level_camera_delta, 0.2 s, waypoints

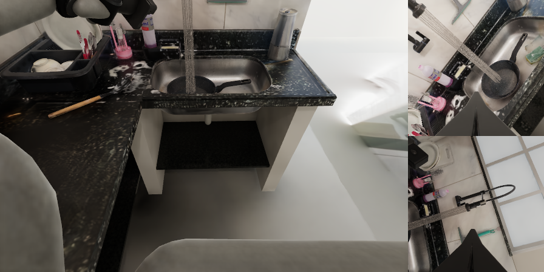R 95 -57 432, -63 0 78, 28 -94 22, 0. L -132 138 590, 36 34 87, 62 60 -50, 0. Base. Camera 682, 1 72 70, 100 -1 0

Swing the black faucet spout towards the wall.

R467513486494499501500 L500500500 B500500500
